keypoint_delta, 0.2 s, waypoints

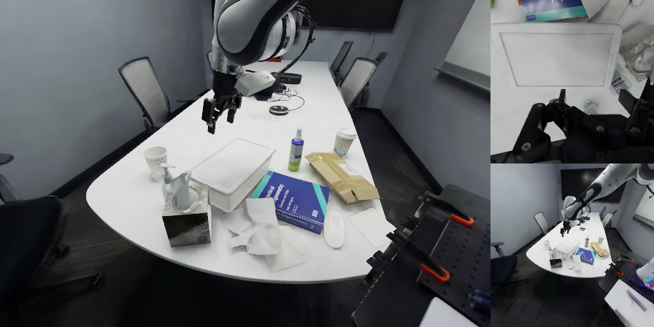R -65 271 573, -15 98 9, -53 0 -85, 87. Camera 537, 2 57 82, 100 -3 0

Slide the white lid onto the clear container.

done
